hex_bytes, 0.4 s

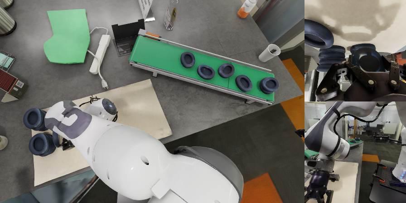R -351 752 68, -73 63 -26, 30 -4 -95, 77. Camera 818, 9 94 32, 100 -9 0

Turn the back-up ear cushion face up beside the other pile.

8718068838077A87F5936
